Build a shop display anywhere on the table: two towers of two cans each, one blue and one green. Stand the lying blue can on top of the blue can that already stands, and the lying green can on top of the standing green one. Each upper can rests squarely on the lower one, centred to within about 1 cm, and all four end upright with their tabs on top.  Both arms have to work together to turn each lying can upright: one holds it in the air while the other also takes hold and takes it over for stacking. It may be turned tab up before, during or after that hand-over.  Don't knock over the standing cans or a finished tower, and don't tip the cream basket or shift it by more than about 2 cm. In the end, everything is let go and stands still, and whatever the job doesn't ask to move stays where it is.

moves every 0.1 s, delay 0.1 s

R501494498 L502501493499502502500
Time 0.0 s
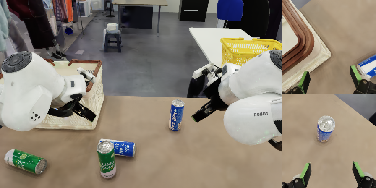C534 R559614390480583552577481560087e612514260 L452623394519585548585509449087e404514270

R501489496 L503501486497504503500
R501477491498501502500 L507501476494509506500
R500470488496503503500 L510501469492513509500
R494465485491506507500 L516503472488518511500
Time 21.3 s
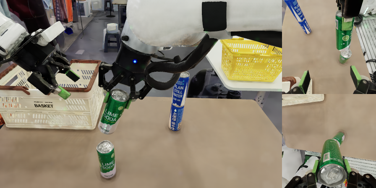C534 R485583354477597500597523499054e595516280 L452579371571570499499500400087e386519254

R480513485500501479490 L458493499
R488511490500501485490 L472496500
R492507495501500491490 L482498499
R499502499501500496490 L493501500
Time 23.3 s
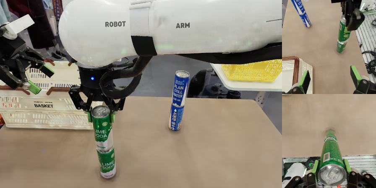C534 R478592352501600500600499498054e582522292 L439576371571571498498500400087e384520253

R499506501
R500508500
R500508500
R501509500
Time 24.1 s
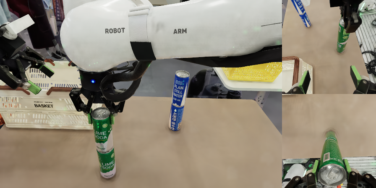C534 R478594353500600500600500498054e581522292 L439576371571571498498500400087e384520253

hold
R500500500500500500534
R500499500500500500534
R500495500500500500534
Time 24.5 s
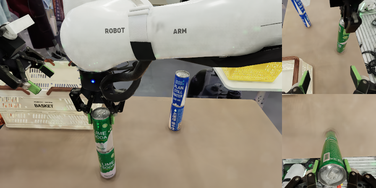C534 R478594353500600500600500498057e581522292 L439576371571571498498500400087e384520253

R501491500500500500527
R500478500500500500519
R501467499500500500510
R501462499
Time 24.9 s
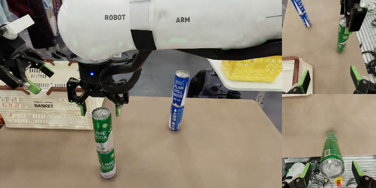C534 R477585353500600500600500498087e581523292 L439576371571571498498500400087e384520253

R501465499
R499476500
R499484501
R499495501
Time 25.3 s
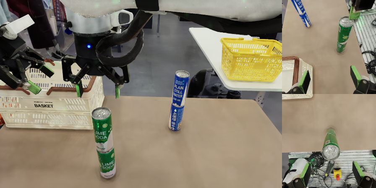C534 R478573352500600500600500498087e580523293 L439576371571571498498500400087e384520253

hold
hold
hold
hold
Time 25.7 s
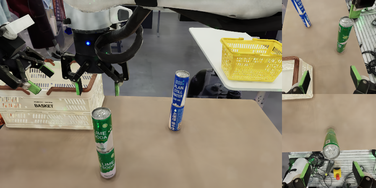C534 R478572353500600500600500498087e580524293 L439576371571571498498500400087e384520253

hold
hold
hold
hold
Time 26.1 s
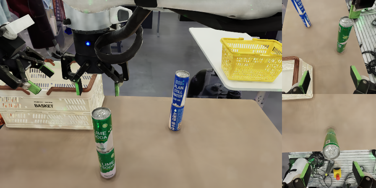C534 R478573353500600500600500498087e580524293 L439576371571571498498500400087e384520253

hold
hold
hold
hold
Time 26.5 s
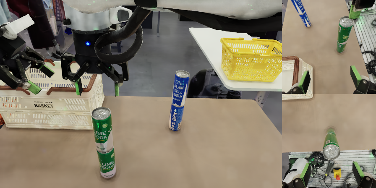C534 R478573353500600500600500498087e580524293 L439576371571571498498500400087e384520253

hold
hold
hold
hold
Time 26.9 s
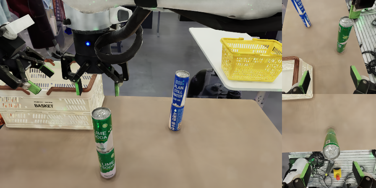C534 R478573353500600500600500498087e580524293 L439576371571571498498500400087e384520253

done
